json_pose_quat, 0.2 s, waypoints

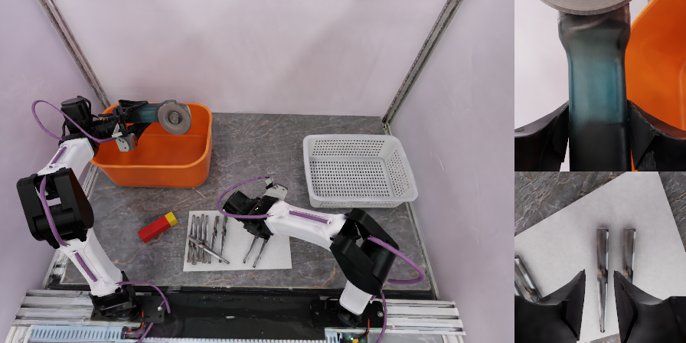R 238 -54 56, 51 -12 -85, -39 -91 -10, 30. L 515 302 253, 45 -89 -9, -34 -8 -94, 56. Camera -119 -44 913, 55 0 -84, 2 -100 1
{"right": {"position": [0.238, -0.054, 0.056], "rotation": [0.005, 0.939, -0.207, 0.274], "gripper": 0.030}, "left": {"position": [0.515, 0.302, 0.253], "rotation": [0.044, -0.292, 0.676, -0.675], "gripper": 0.056}}

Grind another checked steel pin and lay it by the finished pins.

{"right": {"position": [0.235, -0.054, 0.024], "rotation": [0.048, 0.945, -0.196, 0.256]}, "left": {"gripper": 0.017}}
